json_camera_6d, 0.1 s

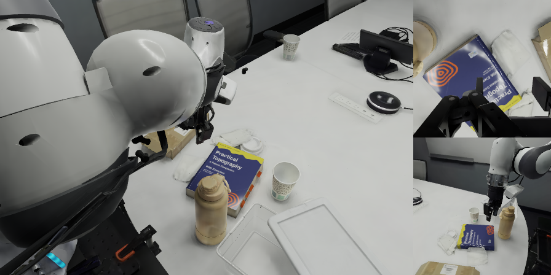R -34 -13 890, -9 62 78, -46 -72 52, 60. Camera 888, 0 -71 -70
{"arm": {"position": [-0.034, -0.013, 0.890], "rotation": [-0.884, 0.308, -0.352, -0.458, -0.721, 0.519], "gripper": 0.060}}

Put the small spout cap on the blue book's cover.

{"arm": {"position": [-0.030, 0.009, 0.849], "rotation": [-0.912, 0.264, -0.315, -0.405, -0.703, 0.584], "gripper": 0.060}}
